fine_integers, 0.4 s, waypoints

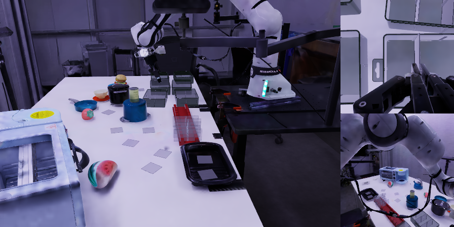R 489 -355 63, -37 -1 -93, -3 100 0, 7. Camera 500 1313 534, -4 -92 -38, -100 5 0
48911,-35534,6317,365,-27663,77,740

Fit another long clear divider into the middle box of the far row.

49311,-35552,5117,302,-27581,73,14
